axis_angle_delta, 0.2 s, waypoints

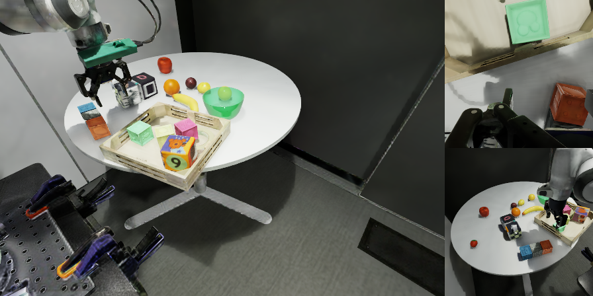R 443 236 134, 2 0 -100, -100 6 -2, 80. Camera 206 -426 480, 55 50 -67, 66 -75 -2

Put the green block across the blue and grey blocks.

position: 0.2 -3.9 0.1; rotation: -0.05 0.35 0.93 5.2; gripper: 8.0
